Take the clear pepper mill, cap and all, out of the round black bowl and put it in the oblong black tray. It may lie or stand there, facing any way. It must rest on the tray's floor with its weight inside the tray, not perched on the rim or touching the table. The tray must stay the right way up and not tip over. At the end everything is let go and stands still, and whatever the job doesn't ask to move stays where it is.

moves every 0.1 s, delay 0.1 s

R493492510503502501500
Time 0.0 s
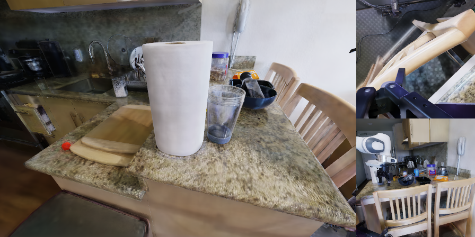C532 R629551335495599487411489455085e679458236

R486483520505505501500
R479477530507507502500
R474473536508508502500
R471474537508509502500
R469477539508509502500
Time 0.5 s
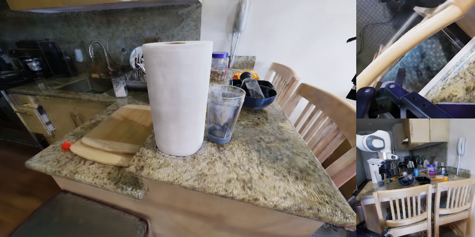C532 R625546343492600496409491459085e678457237

R468479540508509502500
R468481541507509502500
R467483542507510501500
R467485543507510501500
R467486544508510501500
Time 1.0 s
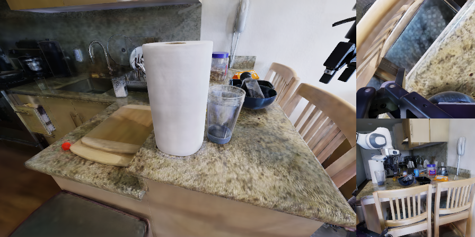C532 R615539356490599509406494467085e673454243

R467488545508510501500
R468490546508510500500
R470491547508509500500
R471493548509509499500
R472495549509510498500
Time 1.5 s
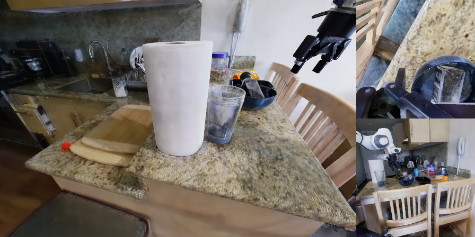C532 R603535371489597520403494476085e666452253

R473496549509510498500
R472498549509510498500
R473499549509509498500
R475500546509509498500
R480500538507507499500
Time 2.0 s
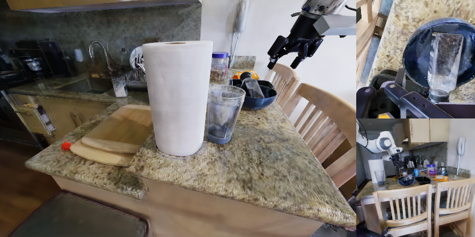C532 R593535386493594533401497486085e658451263

R483501533506506499500
R486501528505506499500
R488500525505505499500
R490500522504505499500
R491499520504504499500
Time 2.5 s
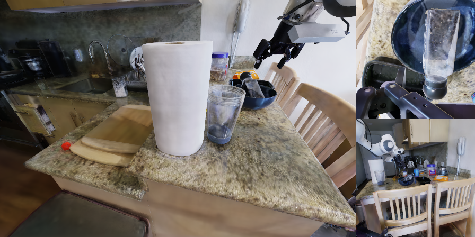C532 R587537395495592539400499492085e652452271

R493499518503504499500
R493498517503503499500
R494498516503503499500
R494498516503503499500
R495499514503503499500
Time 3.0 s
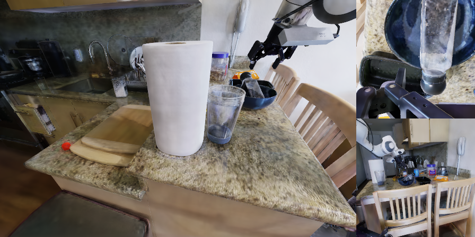C532 R585538399497591541400499495085e650453274

R496498511502502500500
R497498509
R499497508
R499496507
R499496506
